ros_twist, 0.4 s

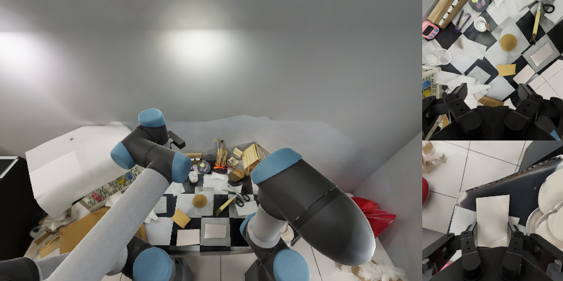R 265 -399 21, 0 0 -100, -29 96 0, 49. L 327 219 301, -3 0 -100, -68 -73 3, 85. Camera -102 21 962, 68 2 -74, 2 -100 -1

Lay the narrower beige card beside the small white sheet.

right_twist: {linear: {x: -0.001, y: 0.001, z: 0.021}, angular: {x: 0.00, y: 0.00, z: 0.00}}
right_gripper: {position: 0.038}
left_twist: {linear: {x: 0.000, y: 0.000, z: 0.000}, angular: {x: 0.00, y: 0.00, z: 0.00}}
left_gripper: {position: 0.085}
